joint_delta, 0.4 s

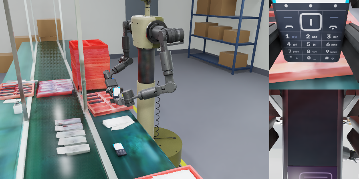R joints -92 92 73 -70 78 68 73, 345 92 164, 0 96 -28, -100 0 0, 66. L joints -86 -72 121 -83 -97 58 103, 345 97 128, 1 -96 -28, -100 0 0, 55. Torso joints 264. Base. Camera 805 1783 849, -32 -88 -34, -94 34 0

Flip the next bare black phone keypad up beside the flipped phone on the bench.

R500497501493502502502505 L500503498500498505500490 B500500500
